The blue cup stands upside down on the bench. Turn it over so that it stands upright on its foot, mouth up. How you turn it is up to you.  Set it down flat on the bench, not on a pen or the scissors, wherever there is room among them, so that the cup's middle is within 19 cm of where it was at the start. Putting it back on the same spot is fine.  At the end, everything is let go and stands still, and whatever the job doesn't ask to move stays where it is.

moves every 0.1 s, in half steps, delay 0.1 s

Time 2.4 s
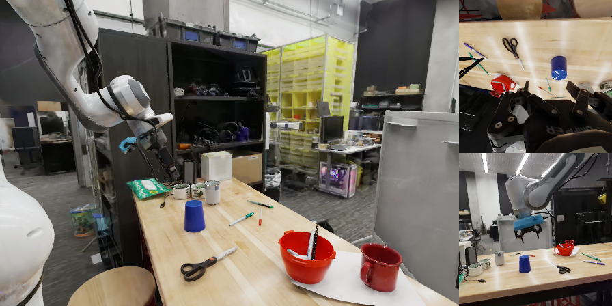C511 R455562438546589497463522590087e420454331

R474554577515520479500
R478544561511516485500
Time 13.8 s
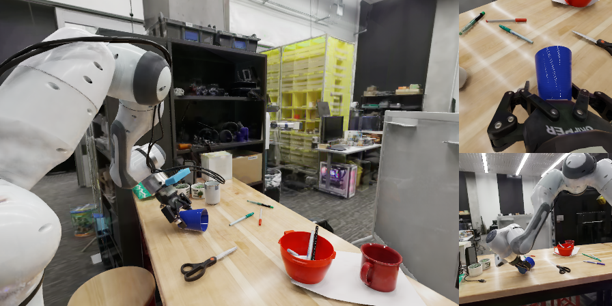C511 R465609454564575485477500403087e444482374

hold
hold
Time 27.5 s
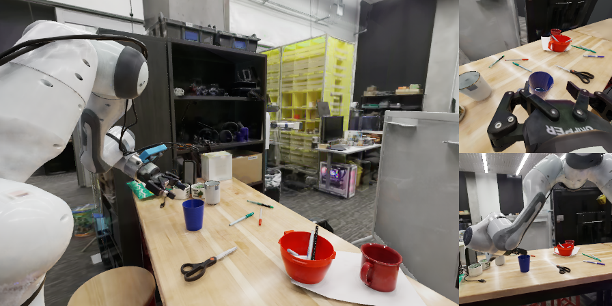C511 R458579454586547480477500403087e431479375

hold
hold
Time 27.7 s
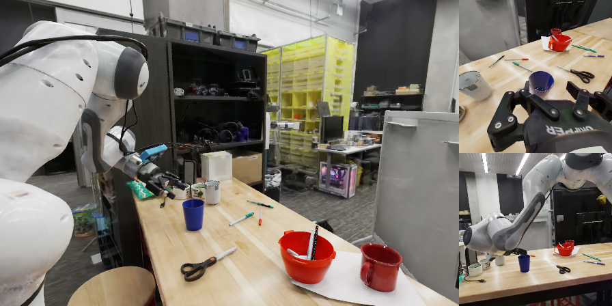C511 R458579454586547480477500403087e431479375

done
